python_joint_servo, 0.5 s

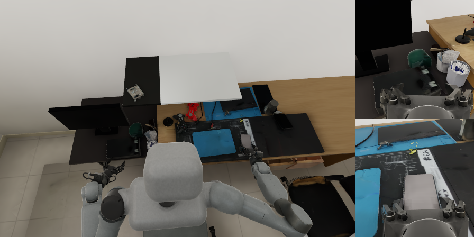R joints 50 -28 -120 98 71 0 1, 378 -585 5, 78 -10 -62, -12 -99 0, 78. L joints 117 -69 -71 -136 -23 32 33, 293 325 129, 78 -24 -58, -29 -96 0, 89. Camera -88 -42 1328, 48 -3 -88, -7 -100 -1
right.servo_j([0.874, -0.487, -2.090, 1.713, 1.247, -0.001, 0.018])
right.gripper.move(0.078)
left.servo_j([2.040, -1.200, -1.244, -2.369, -0.394, 0.564, 0.570])
left.gripper.move(0.089)

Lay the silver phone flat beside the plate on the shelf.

right.servo_j([0.842, -0.506, -2.031, 1.748, 1.244, -0.034, 0.019])
right.gripper.move(0.063)
